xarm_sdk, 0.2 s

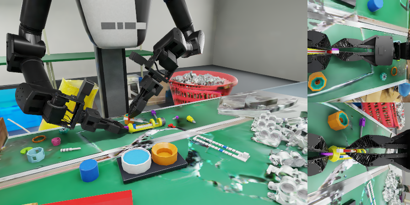R 203 -54 20, 1 87 -50, 100 -2 -2, 6. L 198 -25 72, -3 -62 -78, -100 2 3, 5. Camera 835 -222 366, -85 39 -34, 42 91 -2
right.set_servo_cartesian([202.6, -54.1, 19.5, -178.1, -60.2, 87.3])
right.set_gripper_position(56)
left.set_servo_cartesian([197.5, -25.0, 72.2, 177.9, -38.3, -89.8])
left.set_gripper_position(42)

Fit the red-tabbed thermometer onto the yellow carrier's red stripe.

right.set_servo_cartesian([202.5, -54.2, 19.5, -178.1, -60.2, 87.3])
right.set_gripper_position(0)
left.set_servo_cartesian([197.7, -24.6, 70.8, 177.8, -38.4, -89.6])
left.set_gripper_position(0)
